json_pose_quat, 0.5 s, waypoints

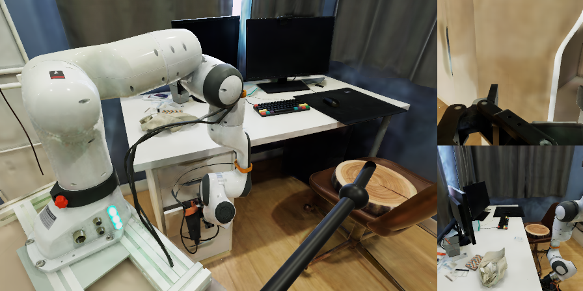R 404 82 -293, 30 68 -67, 27 62 74, 88. Camera -121 -514 523, 62 58 -52, 68 -73 0
{"arm": {"position": [0.404, 0.082, -0.293], "rotation": [0.083, 0.187, 0.895, 0.397], "gripper": 0.088}}

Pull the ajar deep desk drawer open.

{"arm": {"position": [0.405, 0.081, -0.329], "rotation": [0.076, 0.185, 0.901, 0.385]}}
